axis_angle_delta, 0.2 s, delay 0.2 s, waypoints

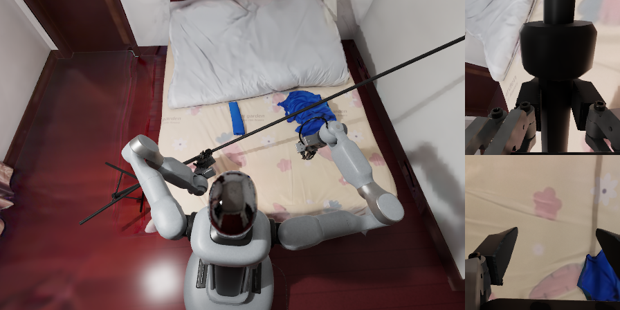R 482 -326 320, 21 19 -96, 91 33 26, 74. L 515 208 165, 89 7 -44, -35 -53 -77, 24. Camera -188 -10 1457, 48 3 -88, 9 -100 1

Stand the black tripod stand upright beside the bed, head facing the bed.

right position: -4.5 -2.2 -0.9; rotation: 0.20 0.09 0.98 0.3; gripper: 7.5
left position: -1.0 2.7 1.5; rotation: -0.61 -0.69 0.38 2.6; gripper: 0.0
